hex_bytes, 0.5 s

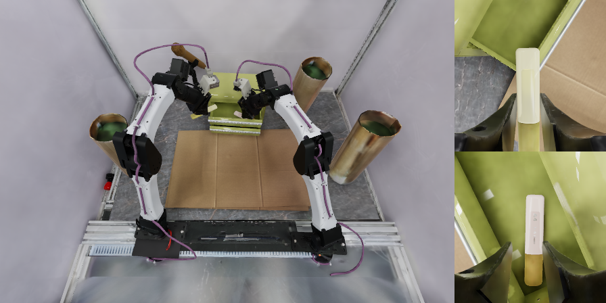R 57 719 607, -62 69 37, 50 -1 86, 34. L -113 651 571, 59 75 31, 46 1 -89, 23. Camera 853, -3 87 49, 100 3 0

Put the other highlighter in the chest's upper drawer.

9FA7FA6B97689A67E95DF800800800800800800CFC
